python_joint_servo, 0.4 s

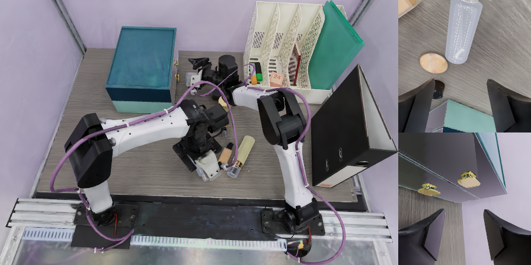R joints 27 137 95 32 -39 -70, 552 61 122, 41 90 -14, 46 -7 89, 55. L joints -57 104 83 -66 3 84, 210 33 94, -2 -8 -100, -63 78 -5, 69. Camera -128 7 834, 48 1 -88, 4 -100 1
right.servo_j([0.464, 2.390, 1.657, 0.554, -0.673, -1.227])
right.gripper.move(0.055)
left.servo_j([-0.997, 1.814, 1.443, -1.148, 0.053, 1.472])
left.gripper.move(0.069)

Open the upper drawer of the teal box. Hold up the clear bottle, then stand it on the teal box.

right.servo_j([0.452, 2.473, 1.755, 0.598, -0.768, -1.392])
right.gripper.move(0.056)
left.servo_j([-1.029, 1.874, 1.472, -1.154, 0.111, 1.617])
